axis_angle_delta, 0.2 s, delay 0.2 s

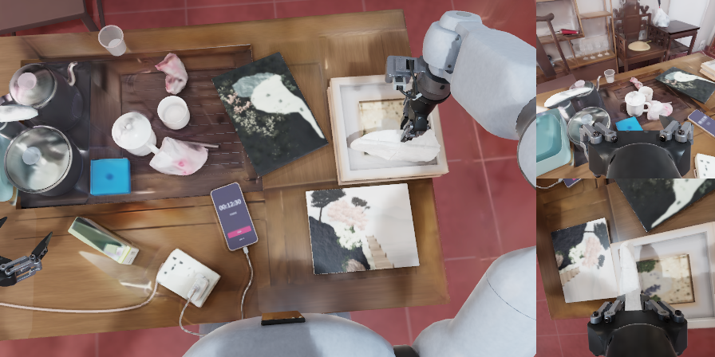R 450 -301 186, -18 3 -98, 97 -15 -18, 26. L 298 447 295, 75 -30 -58, -38 -93 -1, 90. Camera 166 15 1139, 22 -2 -98, -8 -100 0

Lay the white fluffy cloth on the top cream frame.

right position: 2.3 -0.2 -0.7; rotation: -0.07 -0.67 0.74 0.1; gripper: 2.3
